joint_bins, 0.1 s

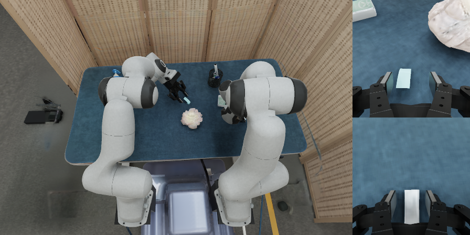R joints 13 21 -20 -141 -50 150 95, 429 -367 26, -7 -49 -87, -99 15 0, 40. L joints -8 48 -3 -91 -44 108 94, 560 -7 45, -42 -62 -66, -83 56 1, 48. Camera -148 20 1126, 46 1 -89, 0 -100 -2

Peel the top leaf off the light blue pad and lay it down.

128 128 128 128 128 128 128 118 127 129 128 129 129 128 128 141
